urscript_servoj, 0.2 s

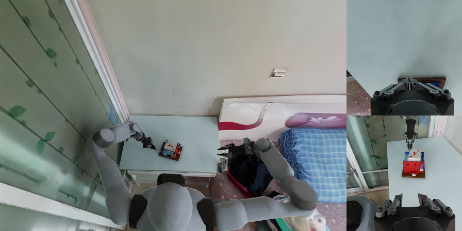R joints 53 11 -107 88 59 10 -69, 410 -294 210, 11 79 -60, 99 -15 -1, 35. L joints -38 -58 121 -67 117 23 -50, 494 163 42, -14 -52 -84, 97 -26 0, 4. Camera -103 -24 1396, 56 3 -83, 3 -100 -2
servoj([0.9286, 0.1879, -1.8752, 1.5417, 1.0320, 0.1832, -1.1991]) # right
rq_move(156) # right
servoj([-0.6623, -1.0201, 2.1181, -1.1760, 2.0361, 0.4032, -0.8725]) # left
rq_move(245) # left

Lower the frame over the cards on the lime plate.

servoj([0.9155, 0.1646, -1.8821, 1.4797, 1.0441, 0.2402, -1.2520]) # right
rq_move(158) # right
rq_move(247) # left
